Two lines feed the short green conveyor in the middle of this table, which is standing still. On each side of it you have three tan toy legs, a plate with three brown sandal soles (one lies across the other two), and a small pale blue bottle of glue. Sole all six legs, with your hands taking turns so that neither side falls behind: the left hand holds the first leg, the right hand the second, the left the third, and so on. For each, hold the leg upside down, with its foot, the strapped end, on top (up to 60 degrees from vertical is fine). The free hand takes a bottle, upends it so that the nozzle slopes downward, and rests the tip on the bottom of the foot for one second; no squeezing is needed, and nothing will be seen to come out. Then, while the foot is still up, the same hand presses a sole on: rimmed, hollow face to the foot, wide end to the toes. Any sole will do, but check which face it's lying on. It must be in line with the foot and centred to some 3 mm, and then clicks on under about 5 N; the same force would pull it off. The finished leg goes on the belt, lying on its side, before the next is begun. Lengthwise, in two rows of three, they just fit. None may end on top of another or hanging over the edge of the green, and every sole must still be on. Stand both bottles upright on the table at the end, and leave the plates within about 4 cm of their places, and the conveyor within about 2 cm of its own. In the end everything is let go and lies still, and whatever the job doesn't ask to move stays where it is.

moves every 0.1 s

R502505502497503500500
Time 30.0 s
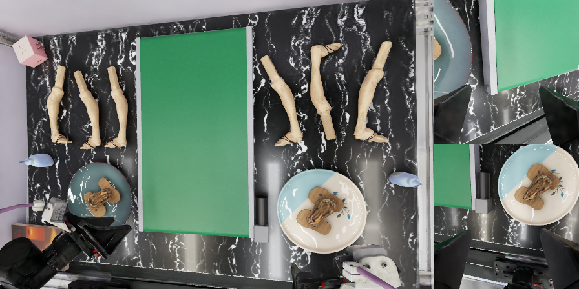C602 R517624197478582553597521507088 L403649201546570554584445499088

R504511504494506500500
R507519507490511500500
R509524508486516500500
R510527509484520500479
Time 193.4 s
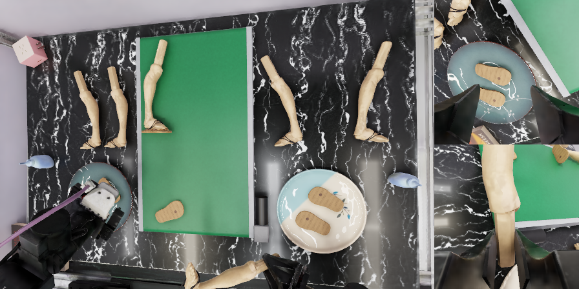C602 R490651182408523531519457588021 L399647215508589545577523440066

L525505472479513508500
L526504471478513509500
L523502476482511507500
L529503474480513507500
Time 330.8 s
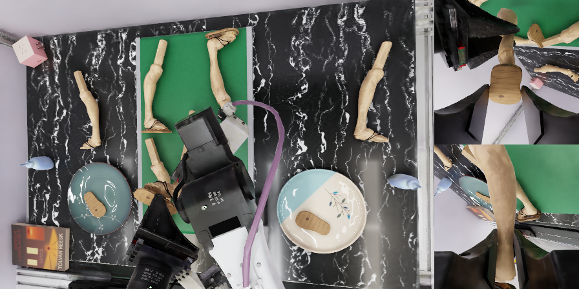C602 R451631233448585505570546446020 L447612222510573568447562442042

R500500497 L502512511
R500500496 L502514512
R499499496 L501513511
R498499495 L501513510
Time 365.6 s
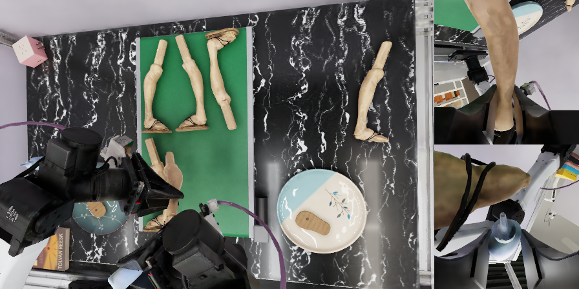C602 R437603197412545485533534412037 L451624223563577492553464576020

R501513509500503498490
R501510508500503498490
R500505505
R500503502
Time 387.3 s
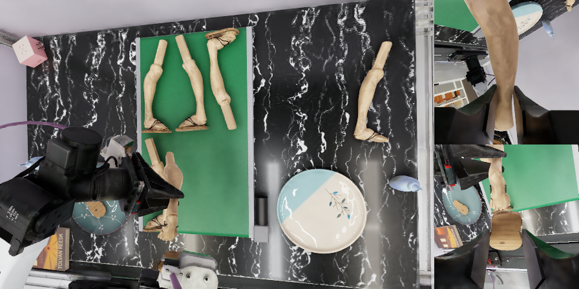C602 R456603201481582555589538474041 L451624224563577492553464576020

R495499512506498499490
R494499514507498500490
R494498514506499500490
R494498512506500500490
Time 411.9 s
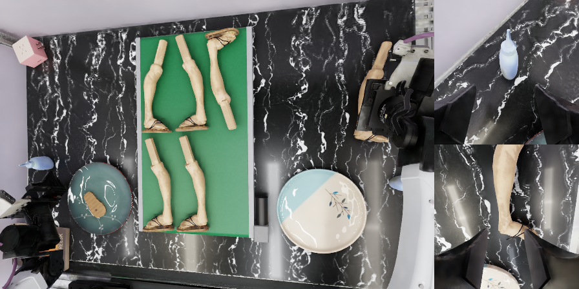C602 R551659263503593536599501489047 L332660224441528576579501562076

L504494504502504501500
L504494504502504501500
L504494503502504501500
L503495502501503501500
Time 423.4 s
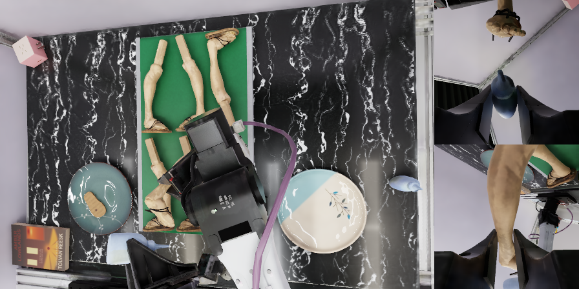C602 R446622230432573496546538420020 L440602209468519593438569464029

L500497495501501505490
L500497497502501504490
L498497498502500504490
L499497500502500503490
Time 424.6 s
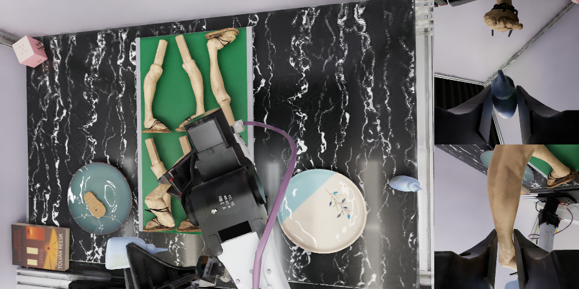C602 R446622230432573496546538420020 L440601208468516593434567466029

hold
hold
L493498509
L486496517
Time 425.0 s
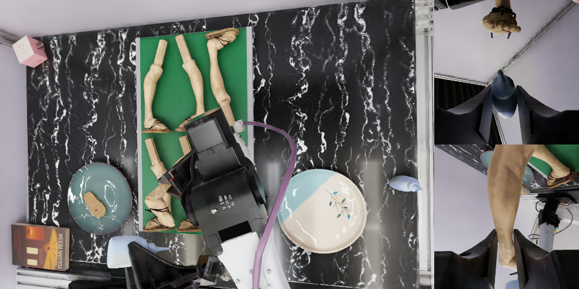C602 R446622231432573496546538420020 L440603208469516594431564466029

L486494516
L485486521501499494490
L491486522502500493490
L492494520501500495490
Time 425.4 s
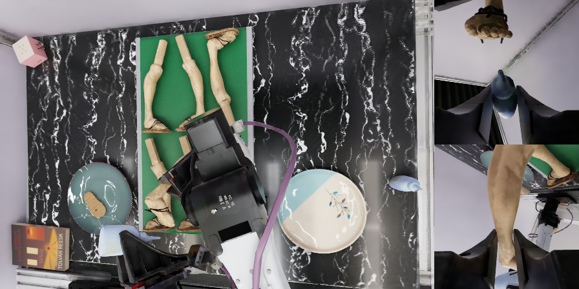C602 R446622231432573496546538420020 L435602213468515593431563466029

L497498518500501495490
L503499515500501494490
L504498510500502494490
L503500509499502494490
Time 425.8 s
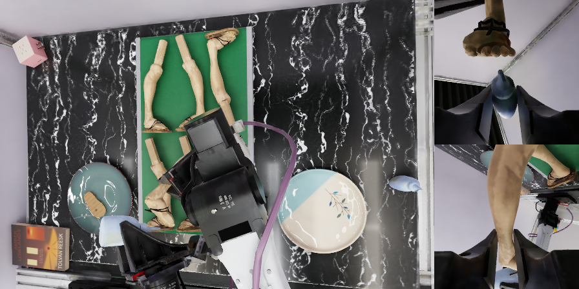C602 R446622231432573496546538420020 L436603216468514594431564467029

L503502509499501494490
L502503509499501494490
L502504510499501494490
L503507511498501495490
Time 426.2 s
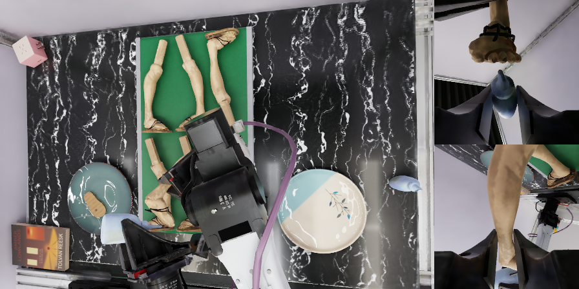C602 R446622231432573496546538420020 L436603217468513594432565467029

L504509511498501496490
L503508510497502496490
L504508508497502496490
L503508507497502497490
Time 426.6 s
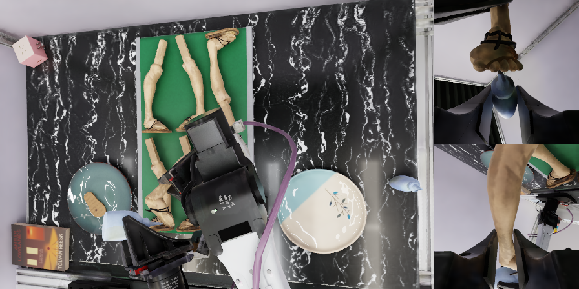C602 R446622231432573496546538420020 L436604218468513594432565467029

L502506507497502496490
L502506507497502496490
L502507506497502496490
L502506506498501497490
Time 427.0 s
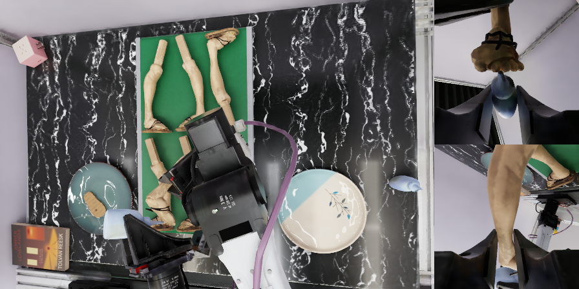C602 R447622231433574497546538420020 L437604218469515594433566467029

R499498499 L501505504498501498490
R499498499 L501504503
R498498498 L501503502
R498498498 L501502501
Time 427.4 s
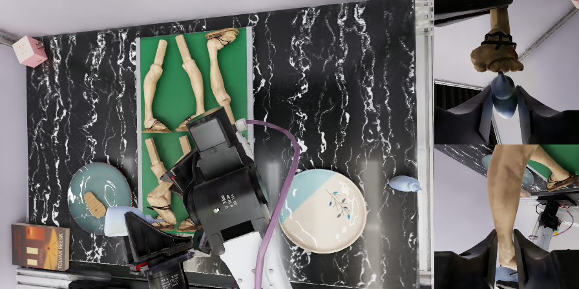C602 R447623232433574498546539420020 L437605219469516594434567467029

R498497498 L501502501
R498498498
R498498498
R498498498
R498498498
R498498498
R498498498
R498498498
R498498498
R498498498
R499498498
R499498498
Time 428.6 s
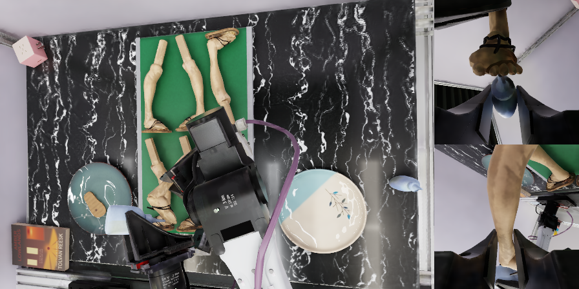C602 R447623232433574498546539420020 L437605219469516594433566466029

R498498498
R498498498
R498498499
R498498499
R499498499 L498495496
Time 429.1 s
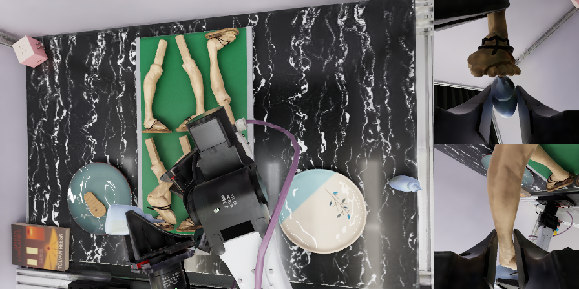C602 R447623232433574498546539420020 L437605219469516594433566466029

R498498499 L497491492
R499498499 L499487481
L501484470
L490488463504499495490
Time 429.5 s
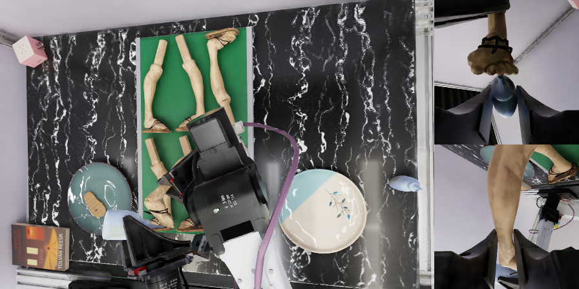C602 R446621230430571494545538419020 L437604216469519593434566465029

R502504504503501497490 L477493459507498492490
R505506508504502495490 L468494466509497492490
R506507509505502495490 L457495477513496488490
R506506508505502495490 L451493485516496483490
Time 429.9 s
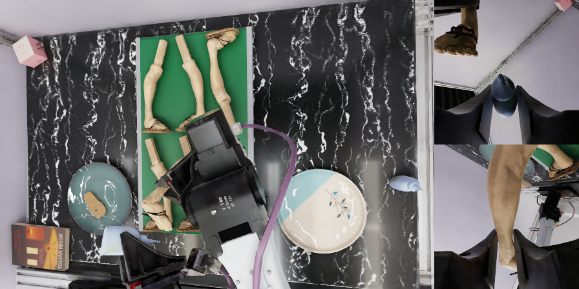C602 R446620229430571494545538419020 L431610208468521592438569463029

R505507508504502495490 L456489490518497482490
R504505506503501497490 L459485496521496477490
R503503505502501498490 L461487501522494476490
R502501504 L466489501520494480490
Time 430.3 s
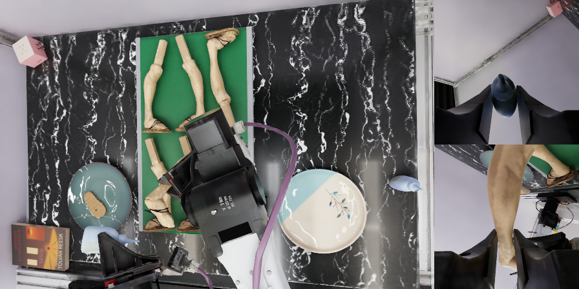C602 R446622230433574496546538420020 L418613207471518594451581469029

R501500502 L465488501520493479490
L463488501520492476490
L465489499518492479490
L461491500517492477490
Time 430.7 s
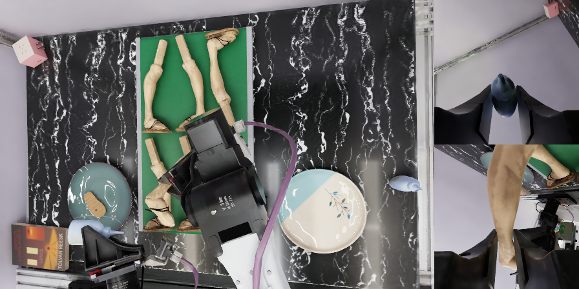C602 R447622231433574497546538420020 L408616209469512594465591477029

L461494501517493475490
L465495500515494478490
L463497502515494476490
L464499503516495474490
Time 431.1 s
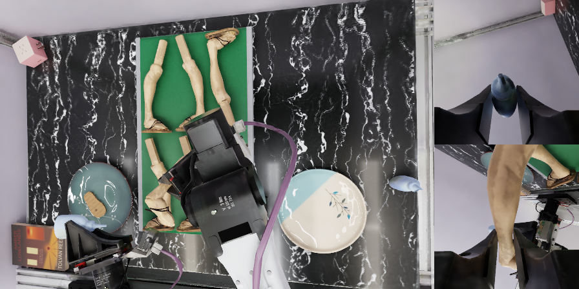C602 R447622231433574497546538420020 L398618211466509594482597484029

L468500501514496477490
L464502503514495475490
L465503504516496473490
L470502503514497476490
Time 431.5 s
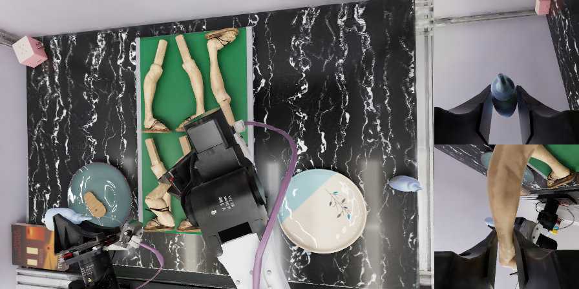C602 R447622231433574497546538420020 L388622213462508592499600491029

L467505504515496475490
L468506505516497473490
L474504503514498476490
L469505505515496475490
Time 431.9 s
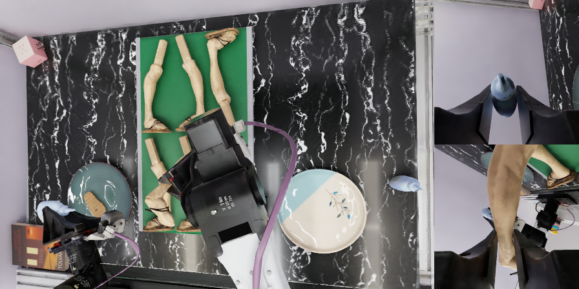C602 R447622231433574497546538420020 L378626215459508591515599498029

L470505507516497473490
L476503505515498477490
L471506506515496476490
L472505508517497474490
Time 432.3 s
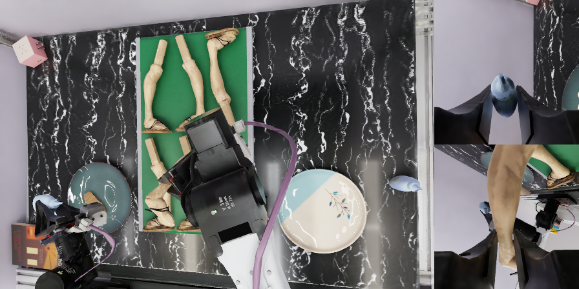C602 R447622231433574497546538420020 L368631218456510589534594506029

L478502507516498478490
L474505508516496477490
L476507511516497476490
L482503509515498479490
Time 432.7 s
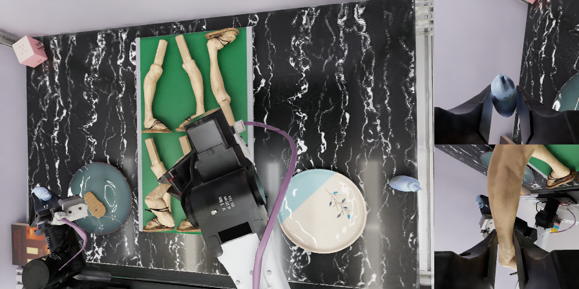C602 R446622231433574497546538420020 L359635221453513587551585515029

L476504510516496478490
L476503512518496476490
L470507516519495473490
L465507517520493472490
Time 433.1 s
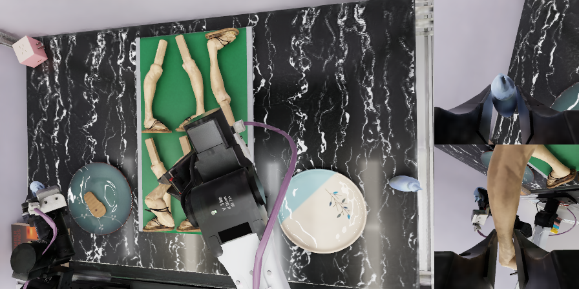C602 R446622231433574497546538420020 L348643223448519584565572524029

L469502521522493471490
L472497525524494472490
L472491528526493472490
L472490529527492473490
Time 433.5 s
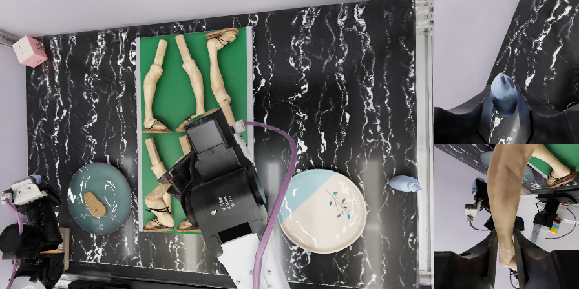C602 R446622231433574497546538420020 L337653227445527579578550537029

L472492529526492474490
L472493529526492475490
L473496527525491477490
L477495525524492480490
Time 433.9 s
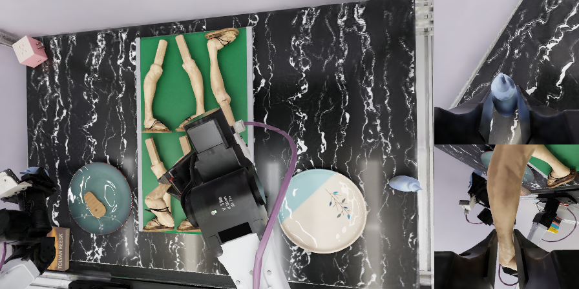C602 R446622231433574497546538420020 L327661231444533576583524550029

L483490523522494485490
L490487520520495490490
L494483518519496495490
L496483516517497498490
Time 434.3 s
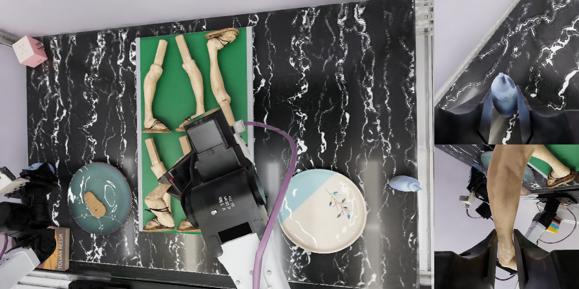C602 R446622231433574497546538420020 L325667233445536575582510556029

L495483514516497500490
L495484511513498500490
L496487509510498501490
L497490506508498501490
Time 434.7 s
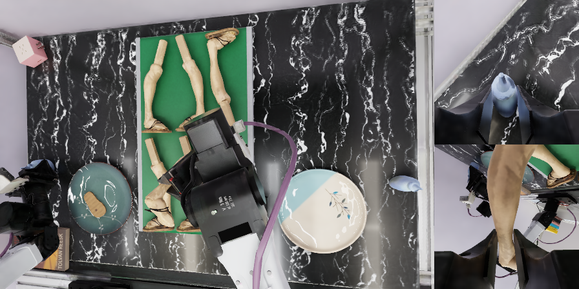C602 R446622231433574497546538420020 L324668235445531577582503557029

L497493505507498502490
L498496504506498502490
L498497503505498501490
L499498501503499501490
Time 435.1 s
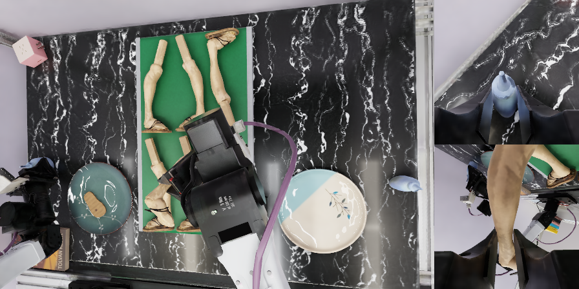C602 R446622231433574497546538420020 L324667236444527578582501558029

L499498500
L499498499
L499498499
L499498499
L499498499
L499498499
L499498499
L499498499
L499498499
L500498499
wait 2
L500498500501499500540
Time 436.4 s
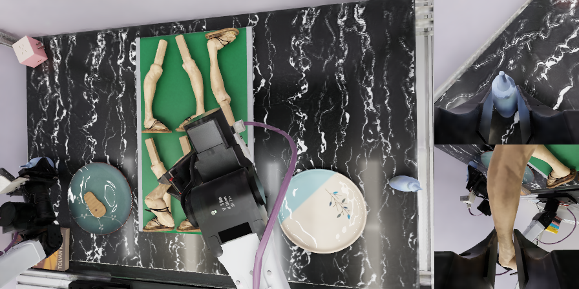C602 R446622231433574497546538420020 L324667237444526579582501558030

L500499499501499500540
L499498499501499500540
L499498499501499501512
L499497500501499501507
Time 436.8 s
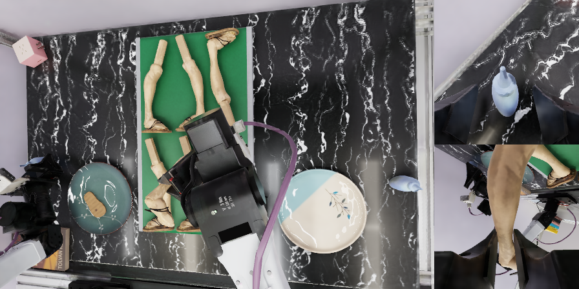C602 R446622231433574497546538420020 L324668236444527578581501558071

L500497500
L499496501
L499496501
L500497501
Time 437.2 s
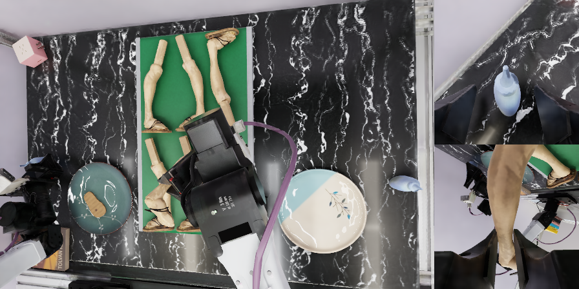C602 R446622231433574497546538420020 L323668236443527577581501559075

L506491492
L513486483
L521481473496500497500
L527472473493500493500
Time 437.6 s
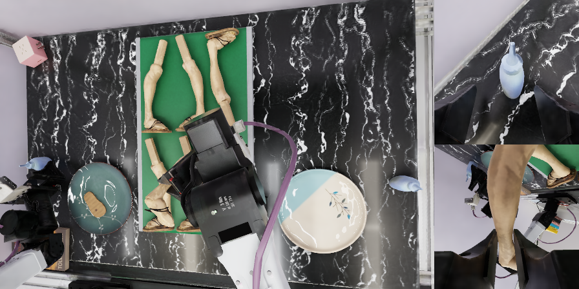C602 R446622231433574497546538420020 L326665230442528577580501560075

L521478482493500493500
L521493480486499489500
L523514475476499485500
L528517473471499481491
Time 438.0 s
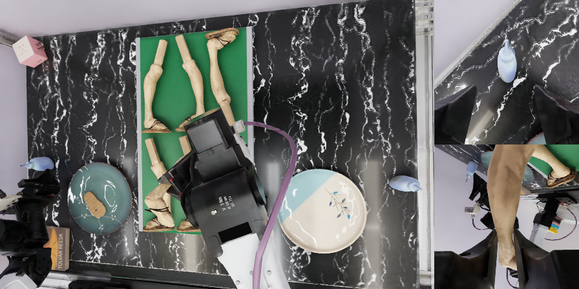C602 R446622231433574497546538420020 L332659225445539574580499560074

L530503477473498481491
L531500476473497480492
L533506471470497480500
L535509466469497479500
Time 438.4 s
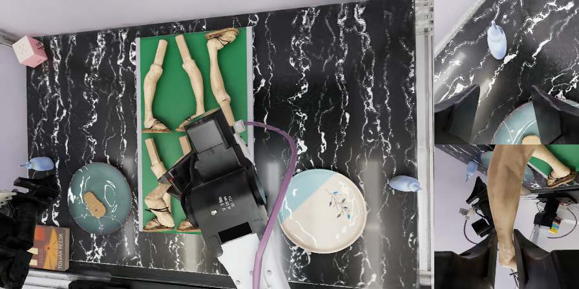C602 R446622231433574497546538420020 L339656222452561562578498562066

L536507465469498479500
L537504466471498479500
L539504467470498478500
L541505467470498478500
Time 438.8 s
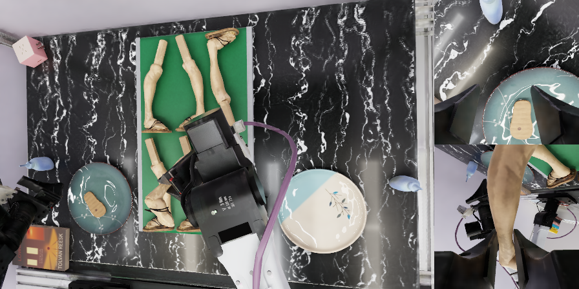C602 R446622231433574497546538420020 L347656217463581545576499565066

L541503466470498478500
L541500465471498478500
L540498466472498479500
L533497471478499483500
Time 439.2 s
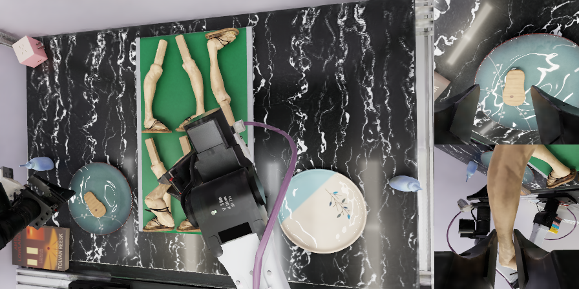C602 R446622231433574497546538420020 L356657211478594524575501567066

L530496473480499485500
L527495475482499486500
L526494479484500487500
L524494481486500489500
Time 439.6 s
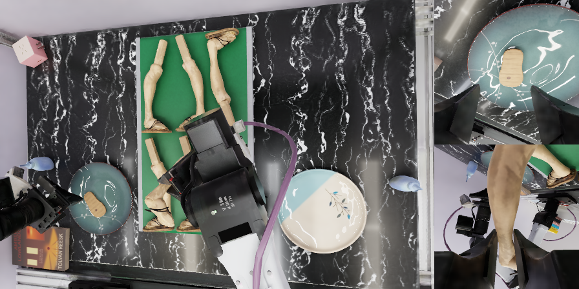C602 R446622231433574497546538420020 L361657207488599511574502568066

L521496482488500490500
L518497485489500492500
L516499487490500492500
L515500489491500493500
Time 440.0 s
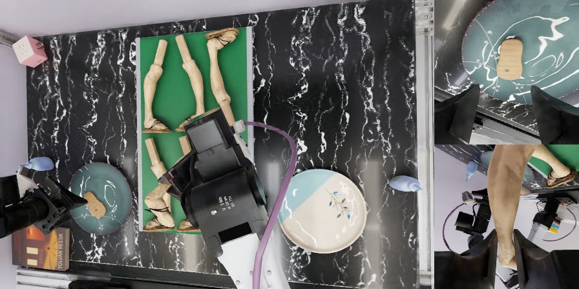C602 R446622231433574497546538420020 L364659205492600505573502568066

L514499489492500493500
L512496490493501495500
L511495491494501496500
L509494491494501496500
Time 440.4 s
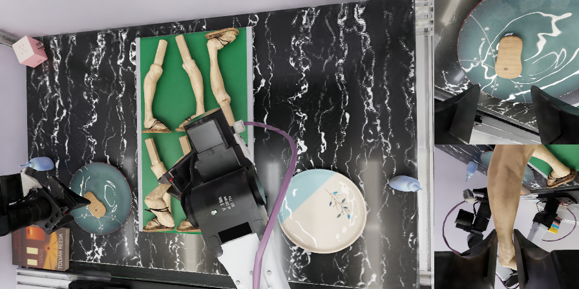C602 R446622231433574497546538420020 L365660205495600503573502568066

L509493492495501497500
L508493492495501497500
L508493492495501497500
L507494493496501497500
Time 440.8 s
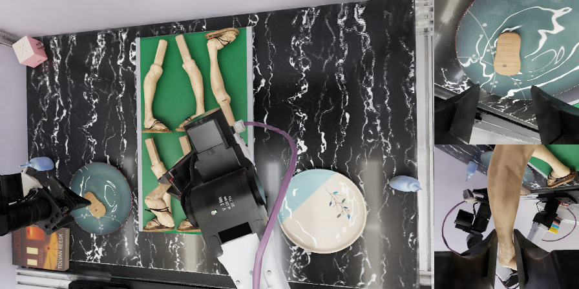C602 R446622231433574497546538420020 L366659205496600501574502568066

L505496493496500498500
L503498494497500499500
L501499496
hold
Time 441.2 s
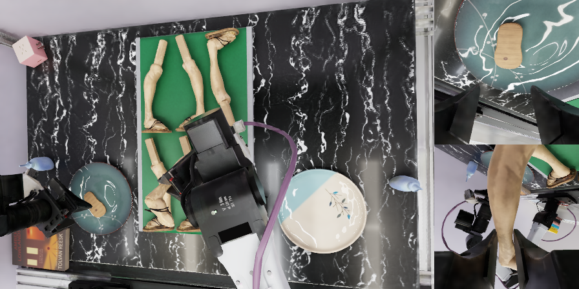C602 R446622231433574497546538420020 L368658203498600498574503567066

hold
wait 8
L496511505
L493520509499500500500
L493520507
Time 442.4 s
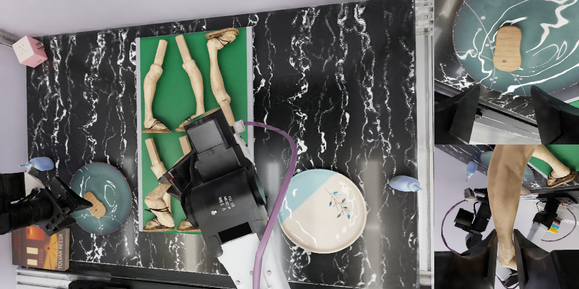C602 R446622231433574497546538420020 L367660204498600497574504567066

L494525505
L495522502499500501500
L494522501
L495524496
